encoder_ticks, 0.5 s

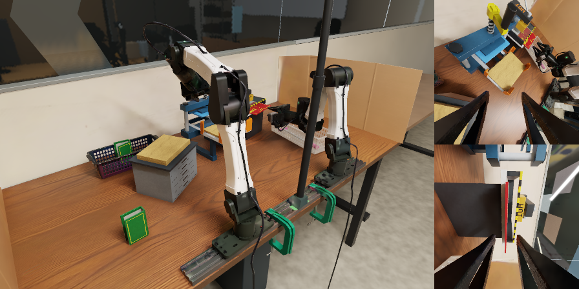R joints -18 105 24 82 -28 -90, 411 -307 156, 99 16 -2, 2 0 100, 34. L joints -8 104 120 -78 38 21, 392 100 321, 27 -65 -71, -66 -66 35, 53. Camera -414 679 646, 69 -55 -47, -62 -78 -1
1844,3247,2319,2977,1729,1022,34,1955,3227,3416,1166,2480,2291,53

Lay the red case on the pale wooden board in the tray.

1867,3265,2368,2935,1767,1022,34,1955,3227,3416,1166,2480,2291,53
